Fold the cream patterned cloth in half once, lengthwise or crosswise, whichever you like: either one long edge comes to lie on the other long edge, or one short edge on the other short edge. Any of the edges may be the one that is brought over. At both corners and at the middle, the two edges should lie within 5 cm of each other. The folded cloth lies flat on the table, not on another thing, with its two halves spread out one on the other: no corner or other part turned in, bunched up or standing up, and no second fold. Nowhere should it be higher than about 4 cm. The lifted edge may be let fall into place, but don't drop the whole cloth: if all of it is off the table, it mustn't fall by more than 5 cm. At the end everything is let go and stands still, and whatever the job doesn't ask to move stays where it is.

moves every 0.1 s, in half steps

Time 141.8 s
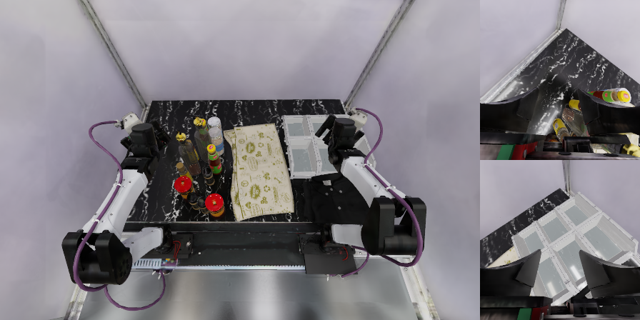C559 R591670382538541583584520450087 L410662370458541581581478554087

R488500488495488496500
R477500477492476492500
R456504452485456485494
R438500431480438476494
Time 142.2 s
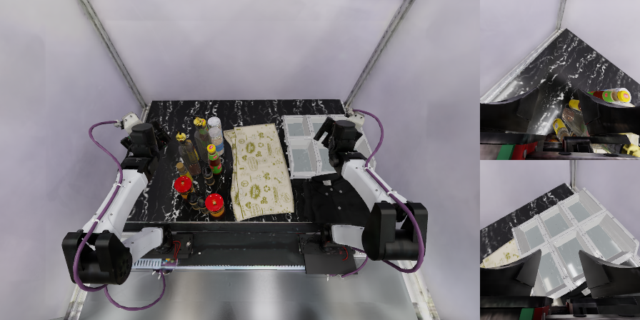C559 R589672380533544584588518456085 L410662370458541581581478554087

R426502419477426472491
R417508415474418469495
R413522414470414469492
R413534409466412468495
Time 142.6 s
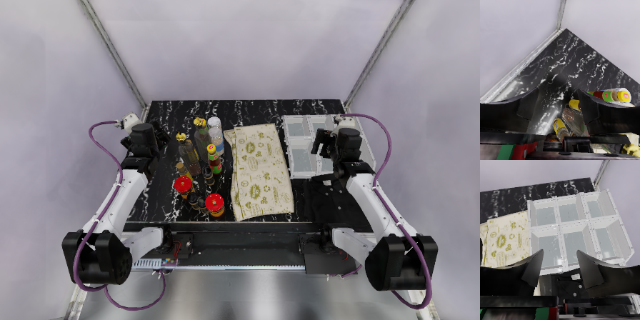C559 R577670367505549587600502493074 L410662370458541581581478554087

R413540405464412467493
R413542400464412467500
R414540399466412468493
R415534399468412468495
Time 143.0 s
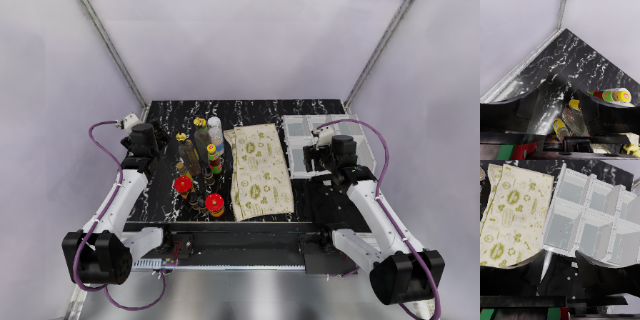C559 R564676354480564574593490534066 L410662370458541581581478554087

R419528401472414470492
R421518402474414471495
R420518404477414472493
R423522403477416472500
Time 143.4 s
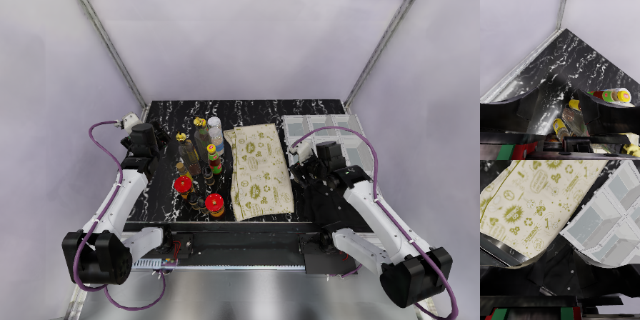C559 R552682339463577551569486571058 L410662370458541581581478554087

R425540403475418472493
R427552402474420471495
R429564403475422473493
R429572403475422473500
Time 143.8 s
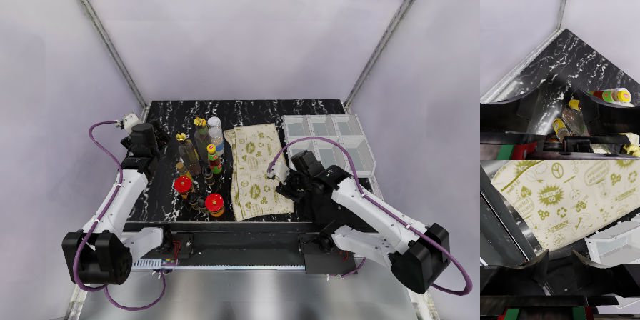C559 R539690324459588524531489595051 L410662370458541581581478554087

R438576412476430476494
R449578418477438477500
R461560439483454484500
R467542457489464491500
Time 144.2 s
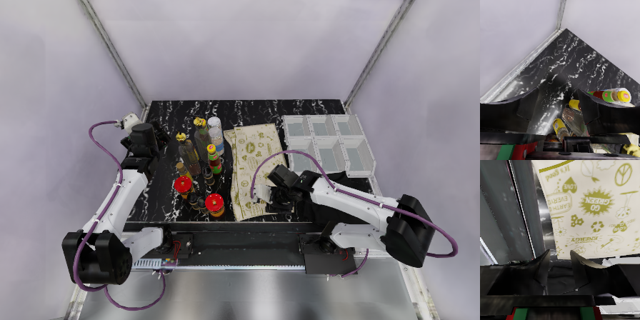C559 R532701312467594501500499600046 L410662370458541581581478554087

R477522477494478499500
R488510488495488502500
R494504493497494503500
R497502492497494501500
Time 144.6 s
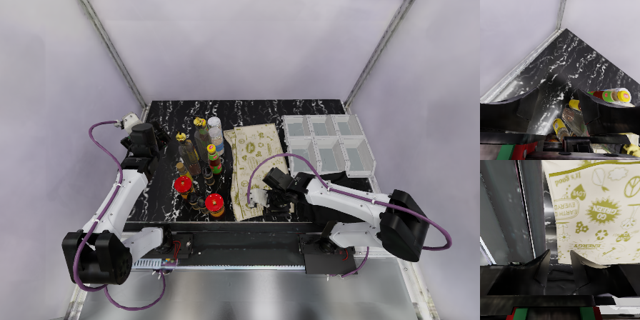C559 R529703311468595499494499600046 L410662370458541581581478554087

R500502491496494500500
R500502491
R500502491
R501502494
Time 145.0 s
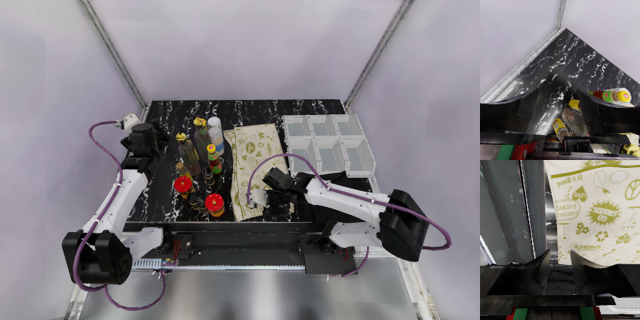C559 R529703311467594497492500600046 L410662370458541581581478554087

R502502495
R503502497
R503500497
R503500497
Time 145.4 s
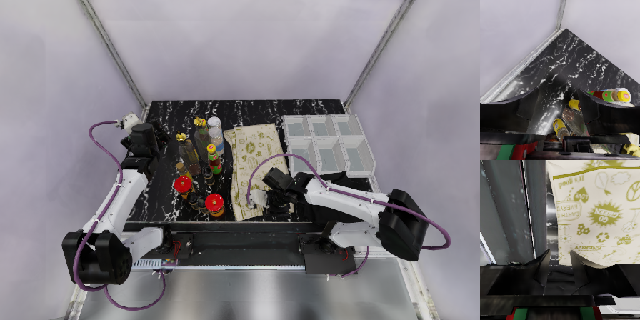C559 R529703310467594496491501600046 L410662370458541581581478554087

R503500497
hold
hold
hold
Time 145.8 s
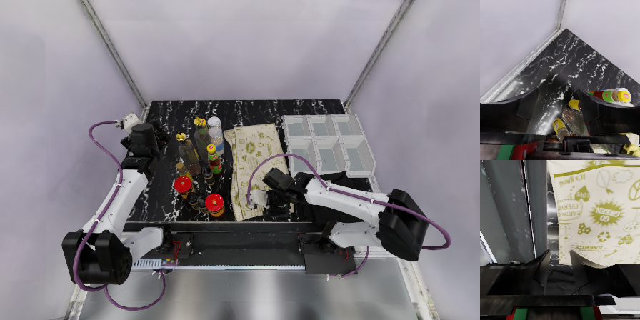C559 R529703310467594496491501600046 L410662370458541581581478554087

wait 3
R504518506
R509534508502498501500
R513542510
R506542511
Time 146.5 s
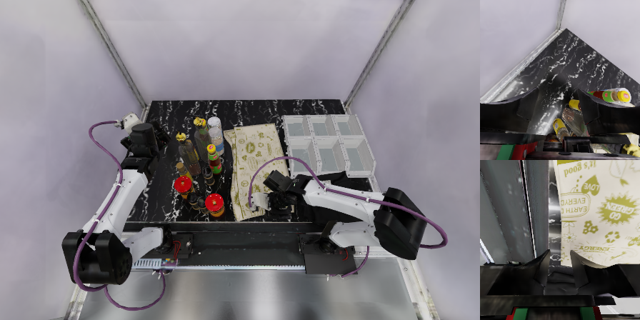C559 R532707309470595494491503600046 L410662370458541581581478554087

R495532515504498506500
R486526516505498509500
R487520514506498507500
R490516513506500507500
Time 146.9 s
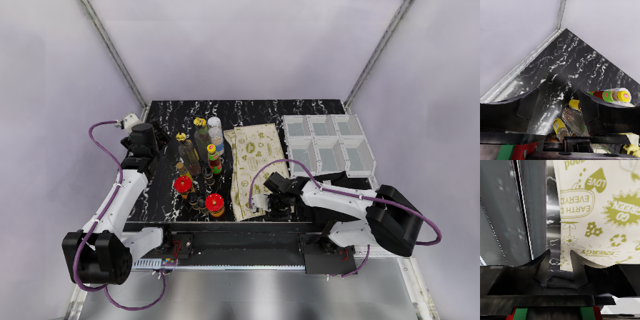C559 R532712309470595494490503599046 L410662370458541581581478554087

R490516513504500506500
R490522513504500506500
R490522513504500506500
R491520511504500506494
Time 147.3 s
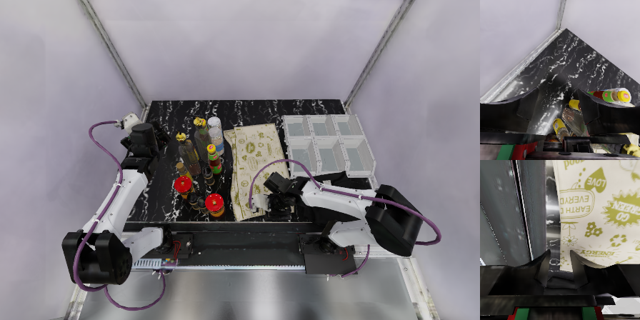C559 R532712310470595494490503599045 L410662370458541581581478554087

R491520511504500506494
R491518511504498506484
R490518507502498505488
R491518505502498505479
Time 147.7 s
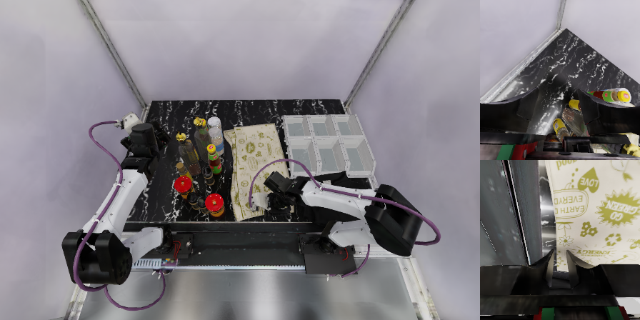C559 R532712312469595497491500600027 L410662370458541581581478554087

R493516497498498505487
R493516495498498505482
R496514489494498504488
R495514491496498505482
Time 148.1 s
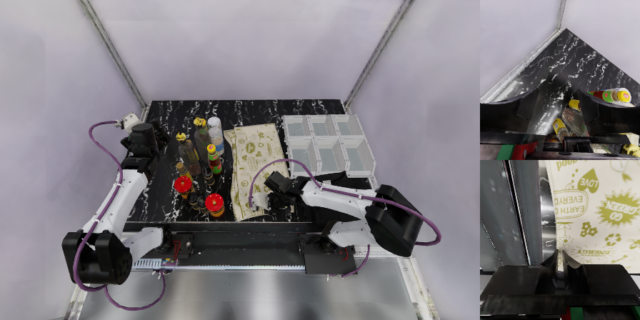C559 R532712311469595497491501600010 L410662370458541581581478554087

R495514498498498504490
R494514499498498504491
R494514499498498504492
R494514499498498504491
R494514499
R494512499
R494512499
R494512499
R494514499
R492488499
R489464500499500502492
R481416505
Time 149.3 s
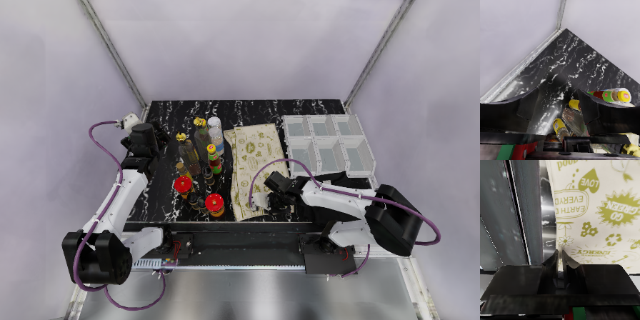C559 R532711311470595496491501600009 L410662370458541581581478554087

R471372511499504502492
R466342527501504503492
R469334536504506502492
R484344547
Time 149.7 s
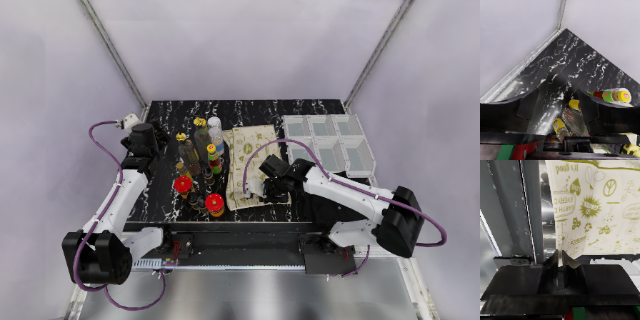C559 R525688317467595498493499600009 L410662370458541581581478554087

R498356554498502495492
R511374568495500491492
R512378577497496492492
R511392590502494495492
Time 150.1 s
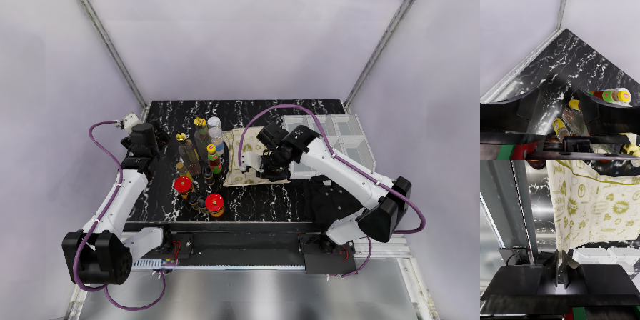C559 R523668331468595501496498600009 L410662370458541581581478554087

R511402599509492495492
R510422611517490496492
R509434624523488497492
R507454638532488497491
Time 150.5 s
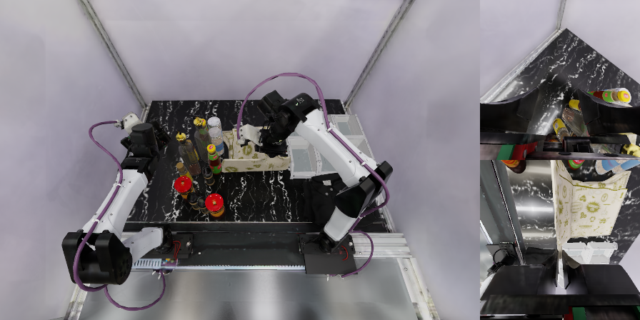C559 R522657349468595507494491599009 L410662370458541581581478554087

R504466650538490499491
R502484658541492501491
R503494667544492500491
R501510675546494500491
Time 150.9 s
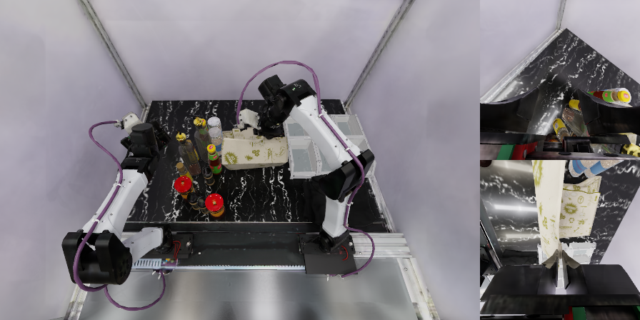C559 R520657368466593516490480597009 L410662370458541581581478554087

R500520684548494501492
R502542689548496501492
R500554688545498502491
R501560675540500503491
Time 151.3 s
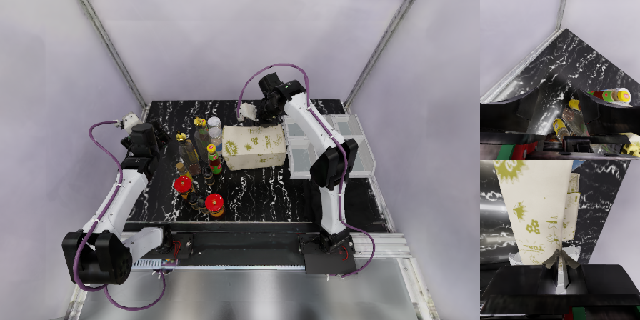C559 R519668390464590527488467594009 L410662370458541581581478554087

R500564664538500504491
R503578652530500502492
R508594641523500502491
R513610609513502499491
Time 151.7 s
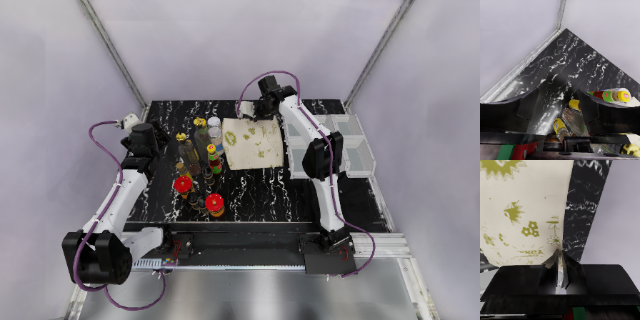C559 R517681411462585537488456589009 L410662370458541581581478554087

R512612582507502499491
R505584557506500501491
R497554551512498503491
R497532542513498506492
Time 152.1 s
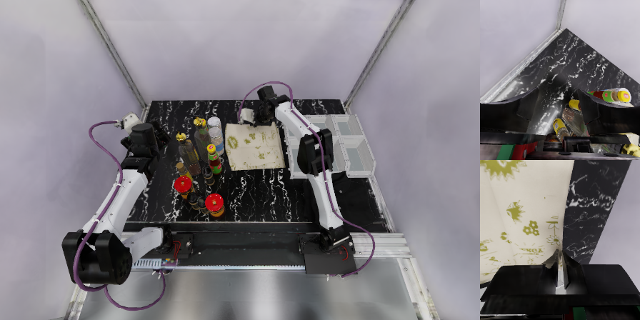C559 R518698417464586535488458590009 L410662370458541581581478554087

R498528539513498506492
R499516532511498505492
R498510530511498505492
R499506528512498503492
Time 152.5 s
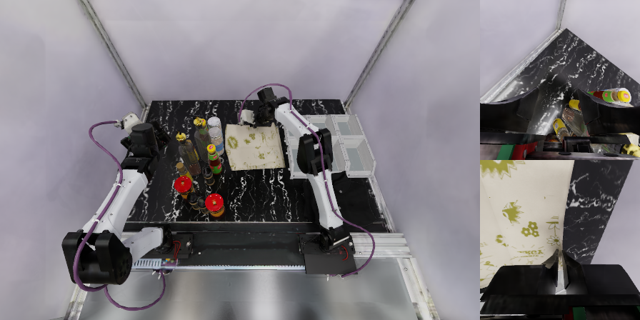C559 R518700418463586535488458590009 L410662370458541581581478554087

R499504528512498503492
R499504528512498503492
R499502528510498502492
R499502526510498502492
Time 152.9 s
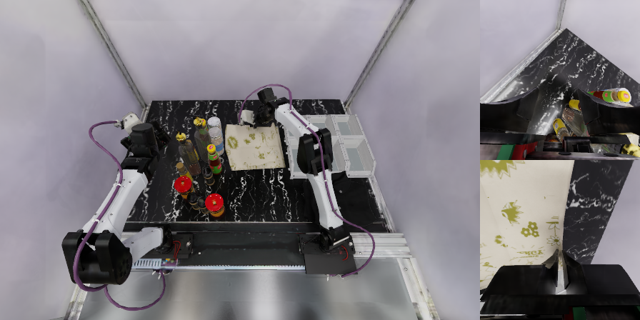C559 R518700418463586536488458590009 L410662370458541581581478554087

R499500526510500502492
R498498523510500502492
R499496522510500502492
R499496522510500502492
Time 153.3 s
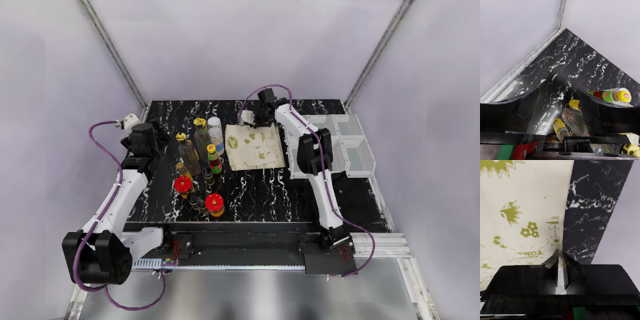C559 R518701418462585536488457590009 L410662370458541581581478554087

R502496521508502501492
R502494521508502501492
R500492520508502501492
R500492520508502501516
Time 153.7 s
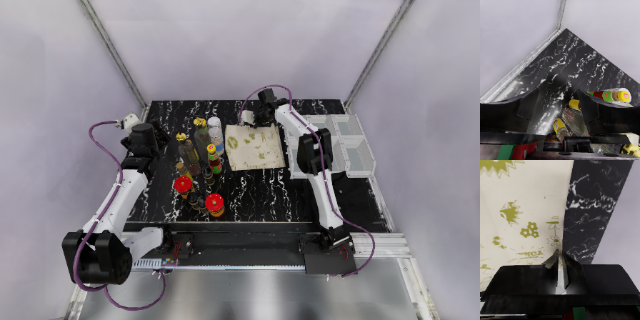C559 R518701419462585536488457589010 L410662370458541581581478554087

R500492520508502501516
R504480517508502501528
R511470496501502498516
R520436480496502498522
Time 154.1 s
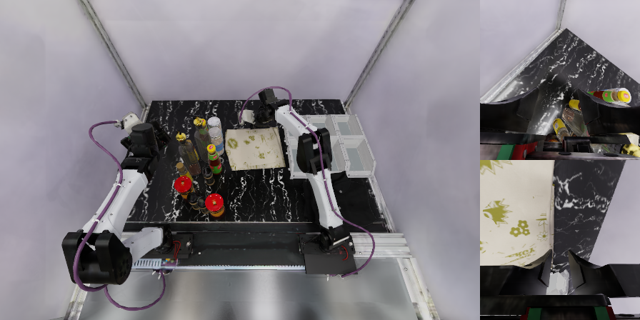C559 R518702423461583540488452587039 L410662370458541581581478554087

R528406471496502498513
R556366453496502498524
R583332436496504498517
R612312420497502501526
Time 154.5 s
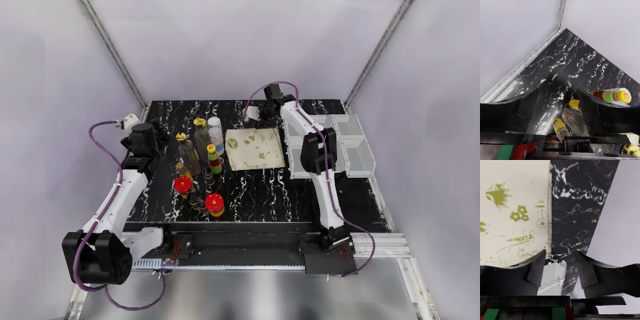C559 R526692422462583541488452587067 L410662370458541581581478554087

R629318406497502503515
R618370401491498500516
R595422404485496500507
R547468418482494501505
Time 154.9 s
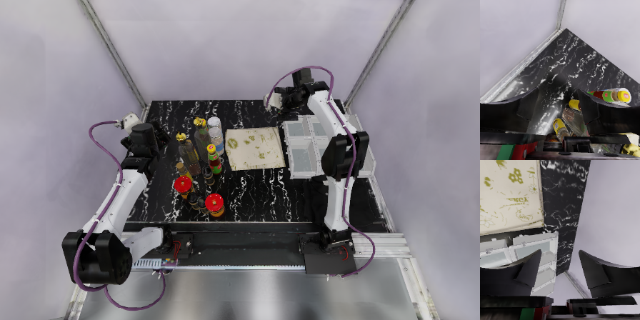C559 R546671417463580547491447584085 L410662370458541581581478554087

R514492429480494500500
R492490438482494501500
R487478444486496502500
R488476449488496503500
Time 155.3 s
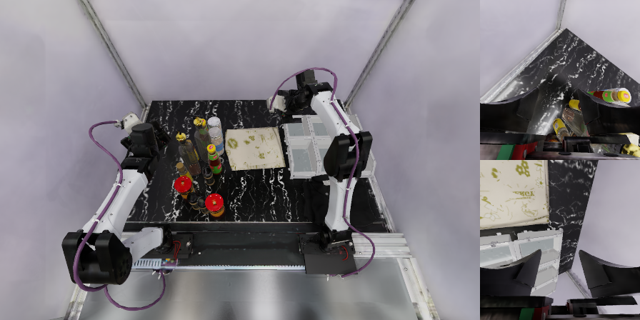C559 R548674415463582544489450586085 L410662370458541581581478554087

R487474450489498504500
R488474453490498502500
R491476461492498503500
R496490470491500500500
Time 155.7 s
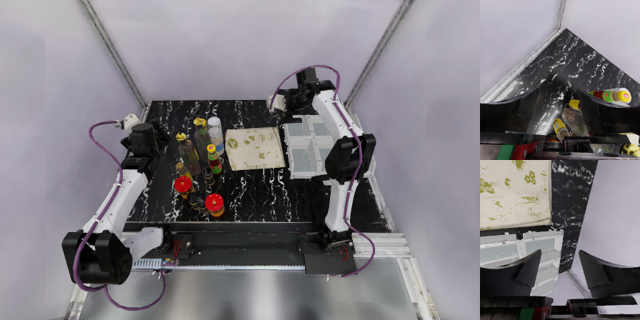C559 R546669410461582542488450586085 L410662370458541581581478554087

R501508483491502500500
R505520493492502499500
R504516500
R503514503
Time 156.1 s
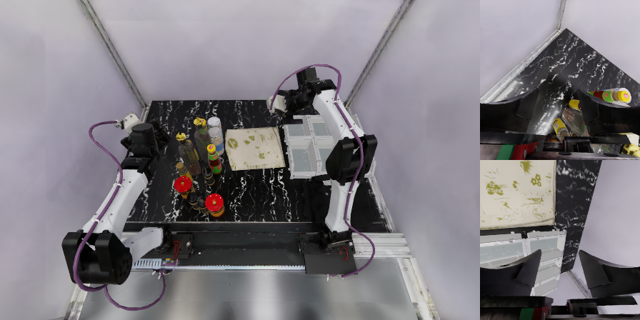C559 R546669408461583540488453587085 L410662370458541581581478554087

R502512505
R502512505
R502512505
R502510505
R500510504
R500510504
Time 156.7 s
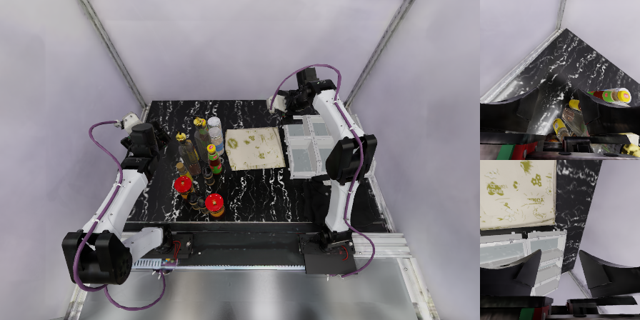C559 R546669408461583539488453588085 L410662370458541581581478554087

R500508504
R500504504
hold
hold
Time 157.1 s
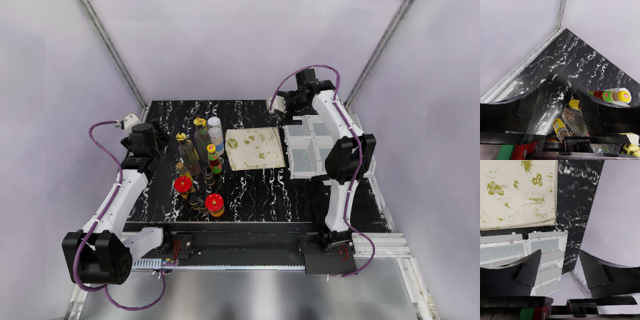C559 R546670408461584539488454588085 L410662370458541581581478554087

R501496503
R501496503
R501496503
hold
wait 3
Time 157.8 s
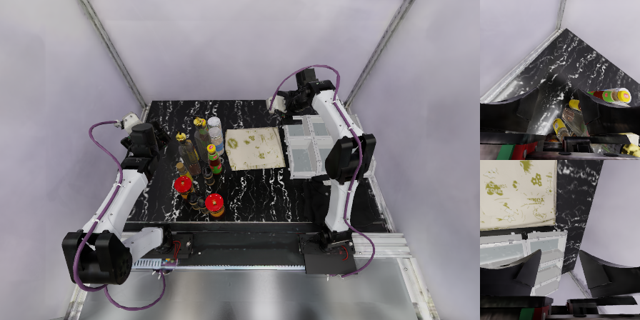C559 R546670408461584539488454588085 L410662370458541581581478554087

hold
hold
hold
hold
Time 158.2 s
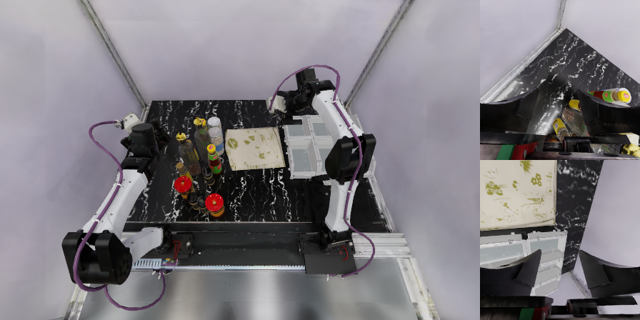C559 R546670408461584539488454588085 L410662370458541581581478554087

hold
hold
hold
hold
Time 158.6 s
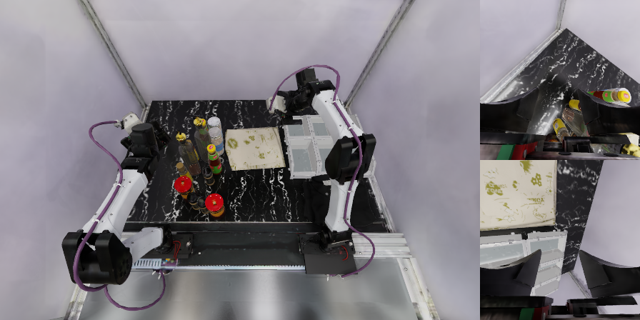C559 R546670408461584539488454588085 L410662370458541581581478554087

done
